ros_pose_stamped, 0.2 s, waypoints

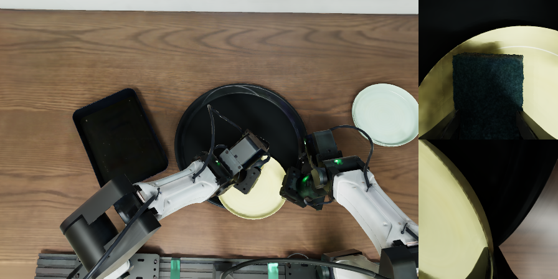R 184 -157 43, -4 33 -94, -36 -88 -29, 3. L 245 -58 40, 24 -37 -90, -59 -79 17, 40. Camera 31 22 915, 32 2 -95, 3 -100 -1
right_pose: {position: {x: 0.1836, y: -0.1574, z: 0.0430}, orientation: {x: -0.970, y: 0.179, z: 0.049, w: 0.159}}
right_gripper: {position: 0.0034}
left_pose: {position: {x: 0.2447, y: -0.0584, z: 0.0402}, orientation: {x: 0.930, y: -0.288, z: 0.176, w: 0.143}}
left_gripper: {position: 0.0400}

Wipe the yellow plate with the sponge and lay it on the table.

right_pose: {position: {x: 0.1856, y: -0.1574, z: 0.0440}, orientation: {x: -0.966, y: 0.198, z: 0.046, w: 0.160}}
right_gripper: {position: 0.0000}
left_pose: {position: {x: 0.2288, y: -0.0673, z: 0.0484}, orientation: {x: 0.942, y: -0.263, z: 0.164, w: 0.127}}
left_gripper: {position: 0.0000}
